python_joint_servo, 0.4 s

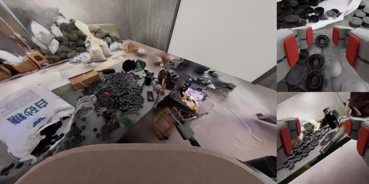R joints -100 88 -132 13 18 93 -155, 456 -307 132, 92 39 10, 38 -76 -53, 106. L joints -11 -67 97 -106 -77 -47 33, 138 709 24, 69 44 -57, 52 -85 -3, 50. Torso joints 94. Base. Camera 76 1 823, 66 1 -75, 0 -100 -1
right.servo_j([-1.738, 1.531, -2.308, 0.229, 0.319, 1.620, -2.713])
right.gripper.move(0.106)
left.servo_j([-0.198, -1.171, 1.699, -1.856, -1.342, -0.815, 0.578])
left.gripper.move(0.050)
torso.move(0.094)
base.move(0.000, 0.000, 0.000)

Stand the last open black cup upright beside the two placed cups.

left.servo_j([-0.221, -1.171, 1.706, -1.827, -1.339, -0.816, 0.565])
left.gripper.move(0.031)
